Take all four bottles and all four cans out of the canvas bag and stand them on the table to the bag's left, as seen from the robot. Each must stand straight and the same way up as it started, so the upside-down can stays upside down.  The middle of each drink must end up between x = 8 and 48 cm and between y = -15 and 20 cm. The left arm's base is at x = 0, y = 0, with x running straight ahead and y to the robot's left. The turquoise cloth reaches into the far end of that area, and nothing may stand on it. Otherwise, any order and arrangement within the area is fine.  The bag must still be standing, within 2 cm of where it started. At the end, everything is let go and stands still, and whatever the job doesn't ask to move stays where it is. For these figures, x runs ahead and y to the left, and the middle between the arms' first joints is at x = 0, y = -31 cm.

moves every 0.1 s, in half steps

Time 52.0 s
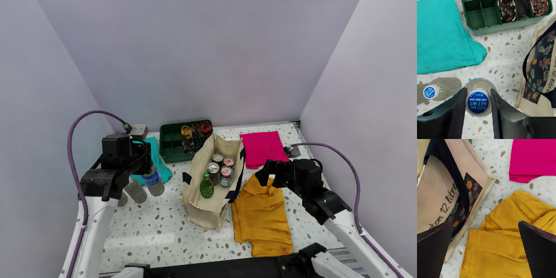C551 R555667343464548580592532523085 L442646341504563577600499495029

L468498545540492500490
L470498545540492500490
L472502545540494502490
L475504546540496502490
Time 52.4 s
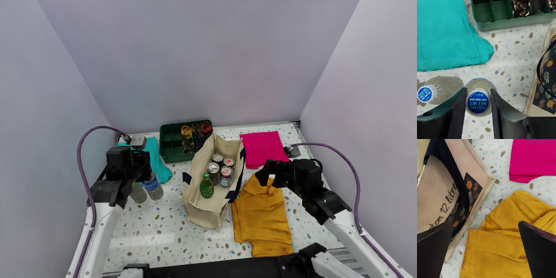C551 R555667343464548580592532523085 L438658341501563578600499500029

L477502546540498502490
L481500546540500502490
L489482549540502502490
L495464550540504504490
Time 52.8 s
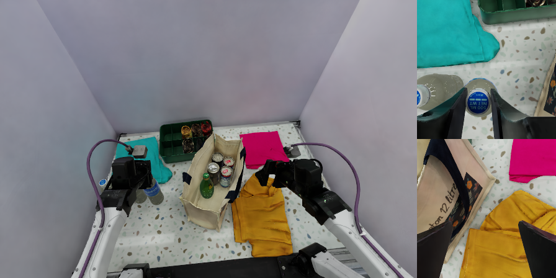C551 R555667343464548580592532523085 L436672341498563578600499503029

L498458542534504503490
L499458536528504503490
L499458530524504502490
L498464524520504502490
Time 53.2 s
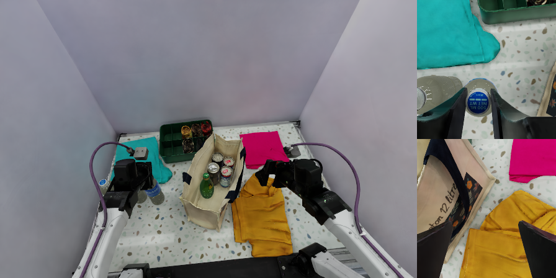C551 R555667343464548580592532523085 L436675342498562578600499503029

L498468522518504502490
L498474520514504501490
L498480516512504503490
L499484514510504503490
L499490512508504503490
L499494510506504503490
L499496508504504502490
L499498508504504502490
L499498508504504502490
L499496508504504502490
L499498508504504502490
L499498508504504502490
L499498508
L497498508
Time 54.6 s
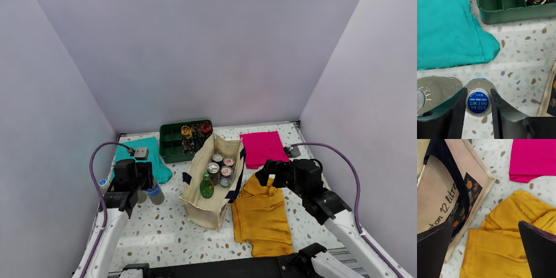C551 R555667343464548580592532523085 L436675342499562579600499502029

L497498508
L497498506
L497498506
L498498504
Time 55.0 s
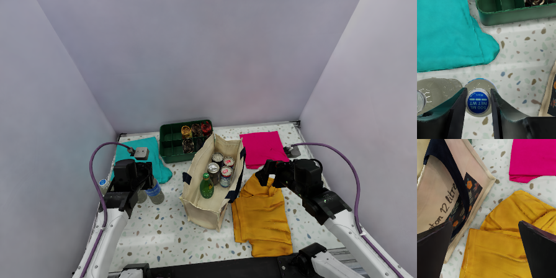C551 R555667343464548580592532523085 L436675342500561579600500501029

L498498504
L498498504
L498498502
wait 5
L500498502500500500521
L500498502500500500521
L500498502500500500520
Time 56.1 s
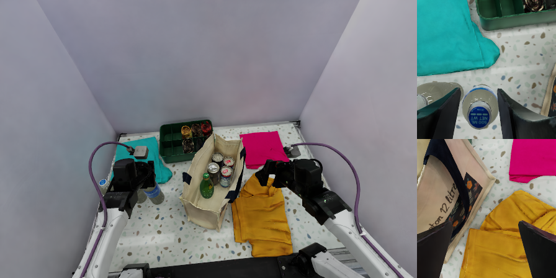C551 R555667343464548580592532523085 L436673344499558581600500501048

L501506492
L504476482492500499500
L506442475492500499500
L527418474492502499500
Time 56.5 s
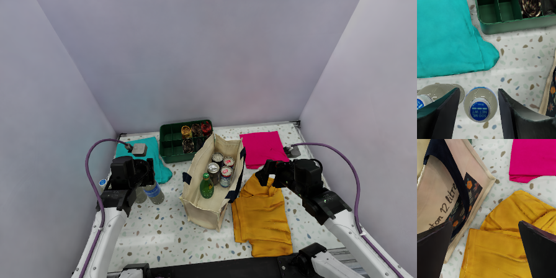C551 R555667343464548580592532523085 L435667345499557582600500501049

L547418472492506499500
L569450470486508499500
L579478471482508496500
L577492477478504496500
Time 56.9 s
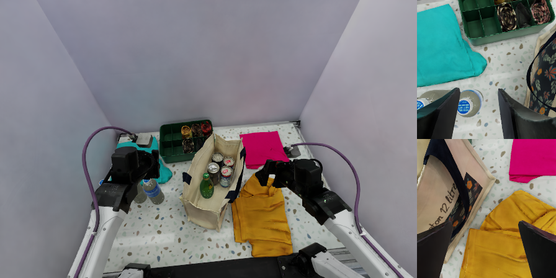C551 R555667343464548580592532523085 L446653344505555584600501493049

L572494481480502498500
L572488483482500498500
L570484483486500499500
L570484485486500499500
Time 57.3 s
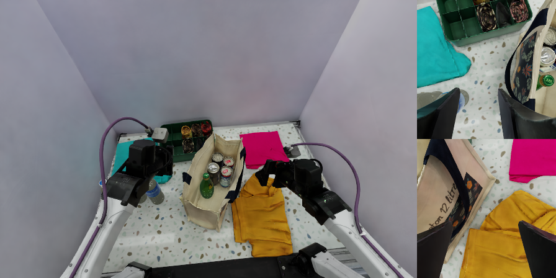C551 R555667343464548580592532523085 L459649345511557581599500487049

L570488487486500501500
L572496487486500501500
L574502485488500503500
L574510485488500503500
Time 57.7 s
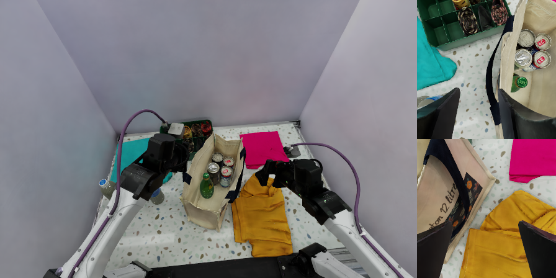C551 R555667343464548580592532523085 L473645345515558580598500482049

L574512487488500503500
L573516491490500503500
L571518491490500503500
L567534490490500503500
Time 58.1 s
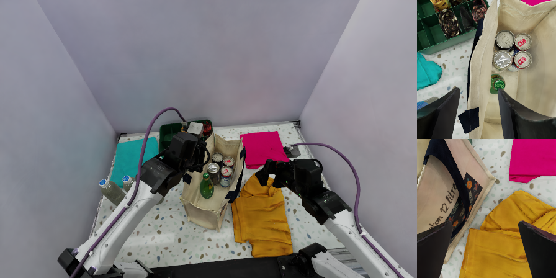C551 R555667343464548580592532523085 L487647346519560578597500477049

L563544492492500501500
L545564492494498501500
L535576495
L517568496496496502500
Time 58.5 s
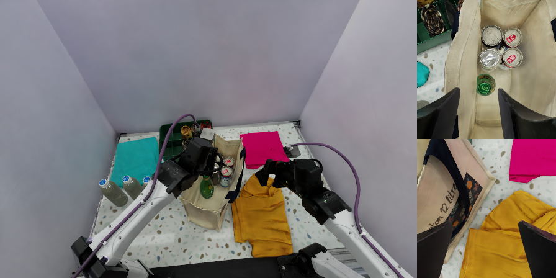C551 R555667343464548580592532523085 L495655345520563575597501474049

L509560495
L506546499
L504552496
L501542492
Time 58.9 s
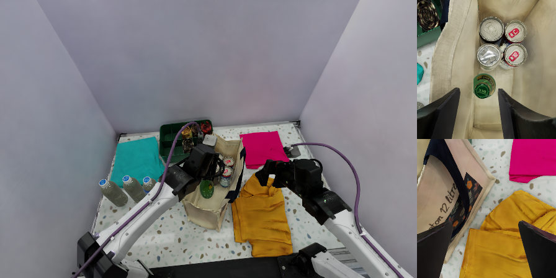C551 R555667343464548580592532523085 L496664346519564575597501474049

L501530492
L501524492
L499524490
L499522488
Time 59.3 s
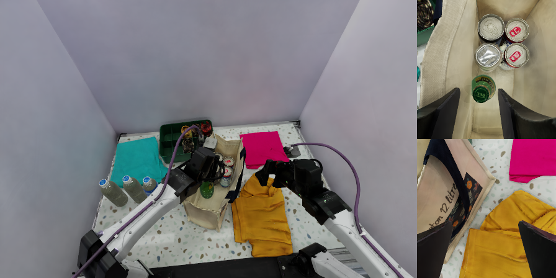C551 R555667343464548580592532523085 L496668347520563575597501474049

L499520488
L497520486
L497518486
L495514485
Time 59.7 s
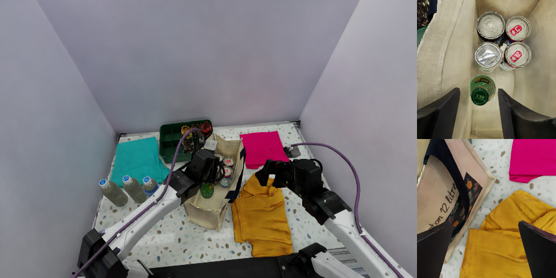C551 R555667343464548580592532523085 L497670347520563575597501474049

L497510486
L497508486
L496508483
L494508483
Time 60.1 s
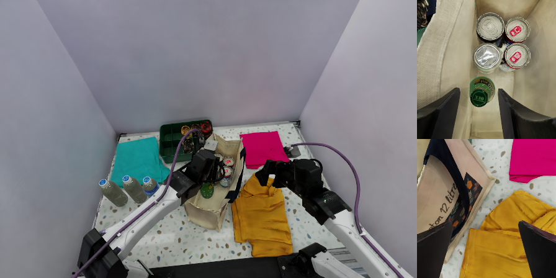C551 R555667343464548580592532523085 L497670347520562576597500474049

L494508483
L494506483
L495500489
L495498493
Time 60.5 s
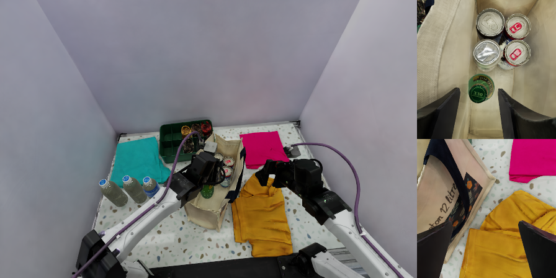C551 R555667343464548580592532523085 L497671346519562576597500476049

L494500495
L496506496
L496506496
L498504498
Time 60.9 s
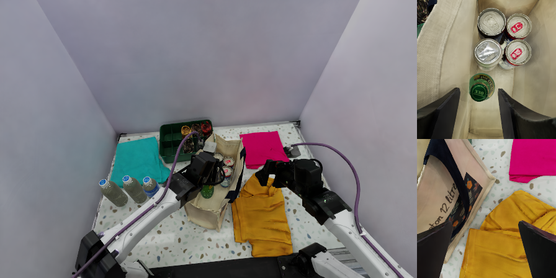C551 R555667343464548580592532523085 L496671345519562576597500476049

hold
hold
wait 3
L502512504
L503522508
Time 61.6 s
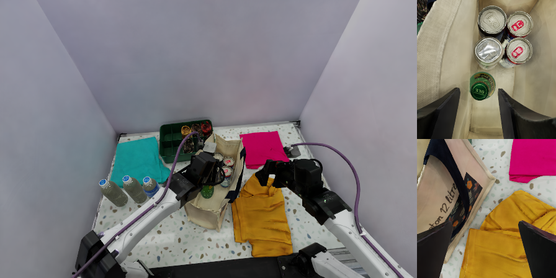C551 R555667343464548580592532523085 L496672345518563575597501476049

L503530510
L505526511
L507524513
L509522515
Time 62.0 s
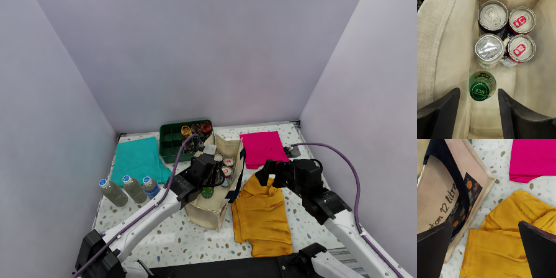C551 R555667343464548580592532523085 L496674345518563575597501476049

L509526515
L509528515
L507528515
L507526515
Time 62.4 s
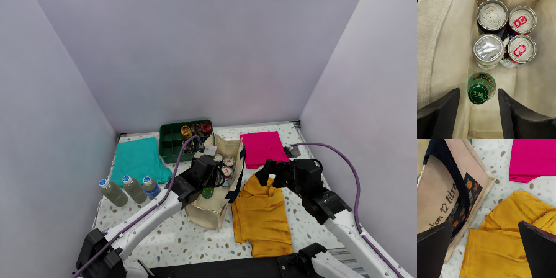C551 R555667343464548580592532523085 L496676345518563575597500476049

L507522513
L505520513
L505518511
L503518510
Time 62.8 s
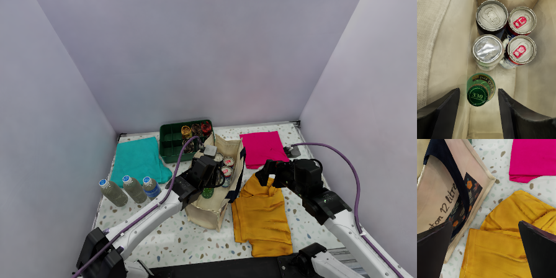C551 R555667343464548580592532523085 L497677345519563576597500476049

L503518510
L503518510
L503516508
L501510506
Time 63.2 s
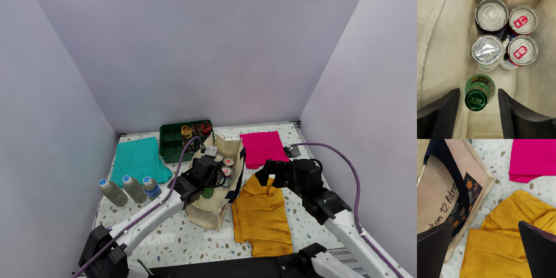C551 R555667343464548580592532523085 L497679346518563576597500476049

L500502504
hold
hold
hold
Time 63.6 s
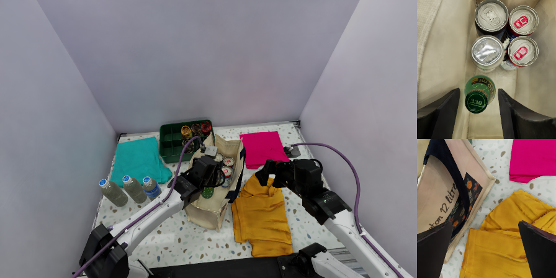C551 R555667343464548580592532523085 L497679347519563575597500476049

hold
L500500500500500500490
L498500500500498500490
L500500500500498500460
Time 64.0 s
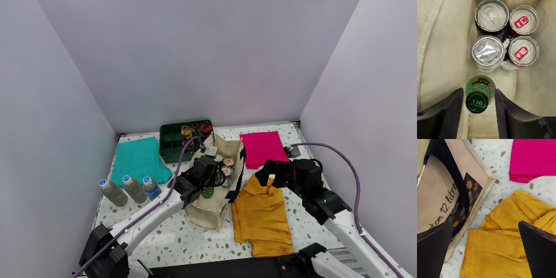C551 R555667343464548580592532523085 L497679347519563575597500476040

L500500498500500500460
L500500498500500500471
L500500498500500500473
L507468515511498493473
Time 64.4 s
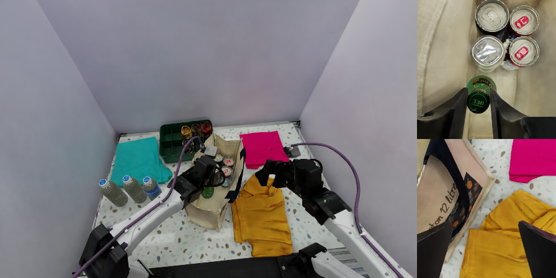C551 R555667343464548580592532523085 L497679347519563575597500476027

L513436529522498484473
L513388527522498484490
L511342527524496484490
L513342527524498484490
L515358530526498480490
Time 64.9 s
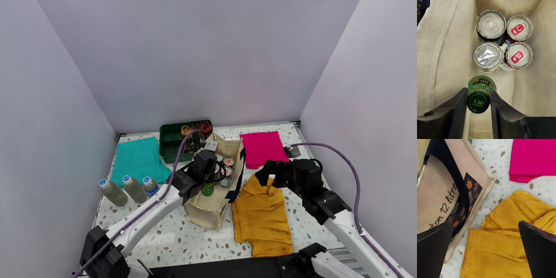C551 R555667343464548580592532523085 L498671348519562576597500476027

L510348519524498482490
L505326509519498486490
L505328513521498486490
L506352517526496482490
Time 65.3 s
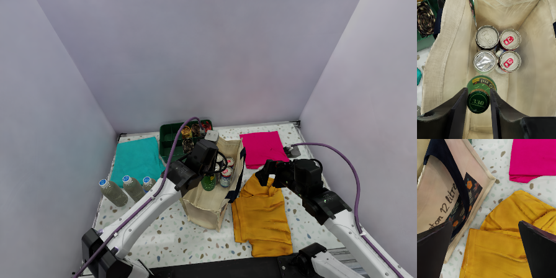C551 R555667343464548580592532523085 L499658349521562576597499475027

L505352507523502486490
L504334496519508490490
L508334501521508488490
L506358505526506484490
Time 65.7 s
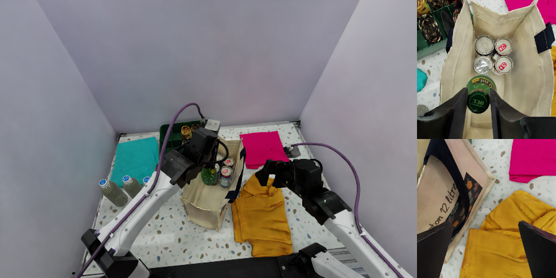C551 R555667343464548580592532523085 L499645349523561576596498472027

L509360493521518488490
L514346481517530492490
L515346485519528490490
L514326477530534483490
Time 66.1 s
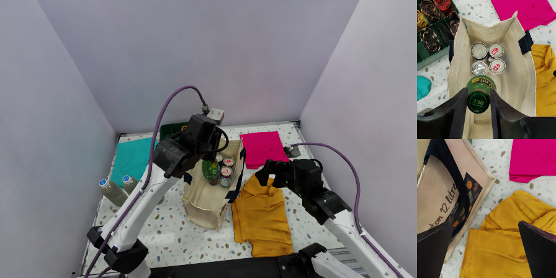C551 R555667343464548580592532523085 L501632348531560574593499462027

L508330461532540483490
L499330448536544483490
L500362460534534483490
L495366451536534479490
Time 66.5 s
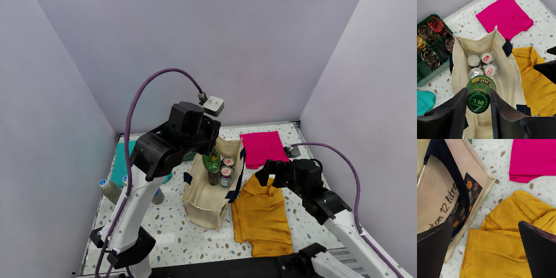C551 R555667343464548580592532523085 L502617344544554572585499448027

L483366448538530478490
L473340443547530470490
L480350456547524470490
L486362462545518472490
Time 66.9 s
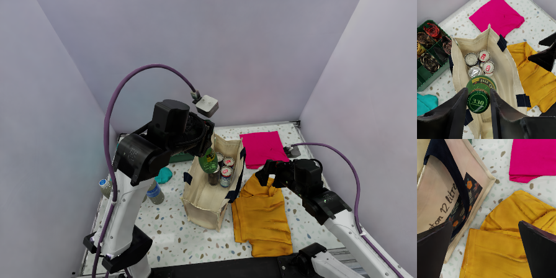C551 R555667343464548580592532523085 L499612340551551569580499441027

L471372469541504474490
L452382479537492475490
L429390489532478477490
L410396493530470479490
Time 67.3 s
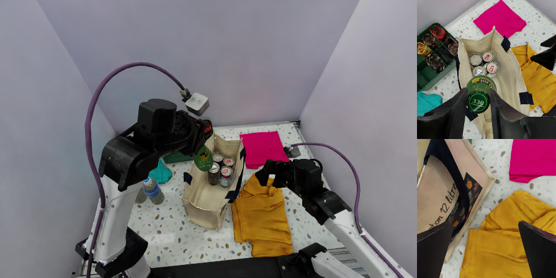C551 R555667343464548580592532523085 L492609339550548572582500443027

L400400490530464481490
L397400488530460481490
L395396486532458481490
L397400486532458481490
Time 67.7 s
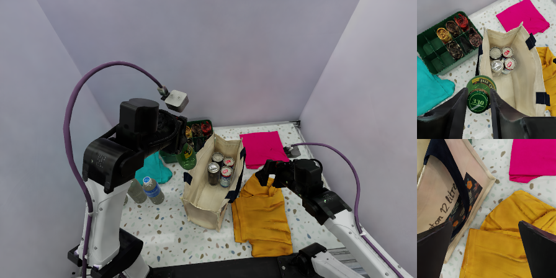C551 R555667343464548580592532523085 L480608341537550578590501457027

L400410492530460483490
L402414495530460483490
L415432502525464486490
L431448507519470488490
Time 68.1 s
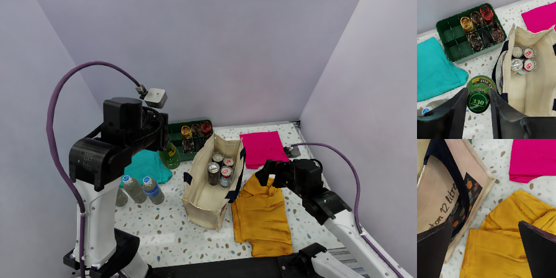C551 R555667343464548580592532523085 L464610343519553583597502477027

L454470516515478489490
L472490523509484491490
L489510527511490491490
L498506526519494490490
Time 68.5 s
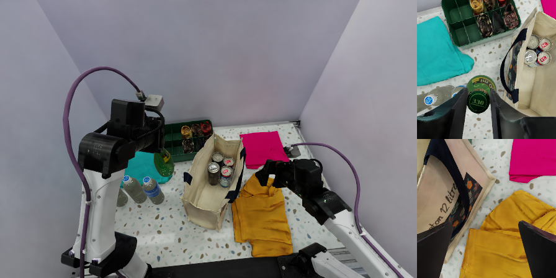C551 R555667343464548580592532523085 L459623346511565575599502484027

L502500522529496489490
L504478518542496486490
L506468523550496483490
L507470527552496483490
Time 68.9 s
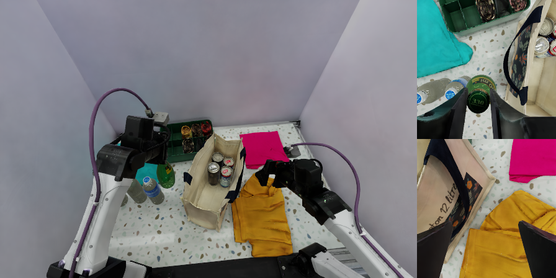C551 R555667343464548580592532523085 L458638344510570571599502484027

L509476533552496485490
L508480537550498485490
L508482539548498485490
L508480541548496485490
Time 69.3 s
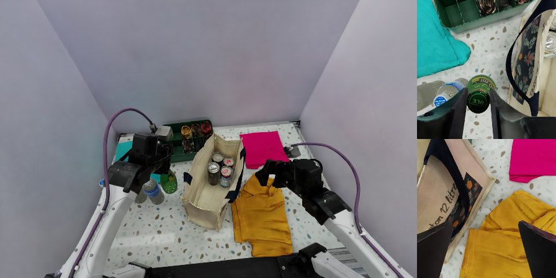C551 R555667343464548580592532523085 L458653344510568572599502485027

L510478541548498486490
L512476541548498486490
L512478543546498486490
L512478543546498486490
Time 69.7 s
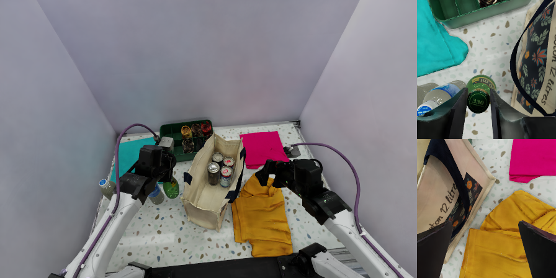C551 R555667343464548580592532523085 L458665344510568573599502485027

L512478545546498486490
L512476547546498486490
L512458547546498486490
L511440549548498486490
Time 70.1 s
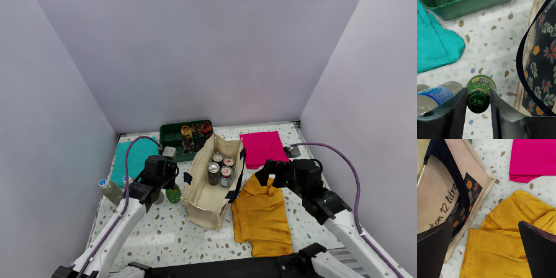C551 R555667343464548580592532523085 L458680344510567573599501485027

L510432543541498488490
L507444533531498491490
L506448525523498492490
L504458517519498494490
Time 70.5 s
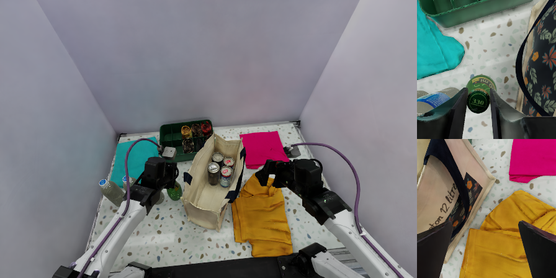C551 R555667343464548580592532523085 L458680345511564576599501485027

L503466512515498493490
L501472510513498495490
L501476506511498495490
L502482504509498495490
L500488502504498496490
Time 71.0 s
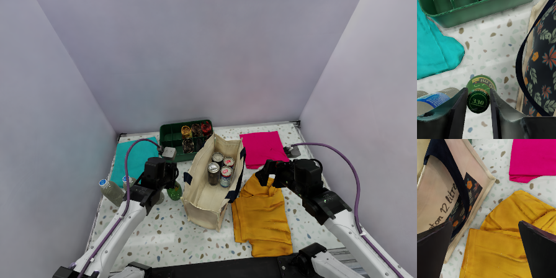C551 R555667343464548580592532523085 L458680345511564576599501485027

L500492500
L500492500
L500494498502498496490
L500494498
L500494498
L500494498
L500494498
L500494500
L500494500
